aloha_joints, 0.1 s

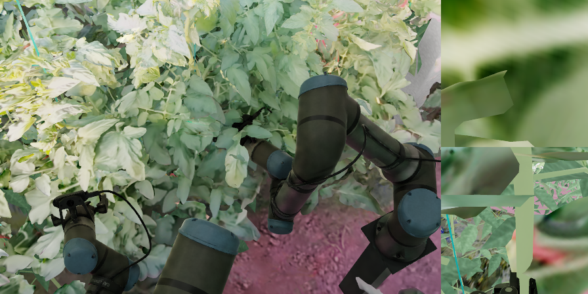R joints -35 -137 -126 58 53 14, 584 -61 694, 92 24 -31, 26 -97 2, 10. L joints -48 -82 -151 2 51 39, 488 410 792, 79 -16 -59, -20 -98 0, 87. Camera -238 353 2193, 43 -23 -88, -47 -88 0
[-0.840, -1.439, -2.639, 0.038, 0.890, 0.674, 1.00, -0.614, -2.384, -2.195, 1.008, 0.927, 0.247, 0.12]

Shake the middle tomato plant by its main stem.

[-0.840, -1.439, -2.639, 0.038, 0.890, 0.674, 1.00, -0.614, -2.384, -2.196, 1.008, 0.926, 0.247, 0.57]
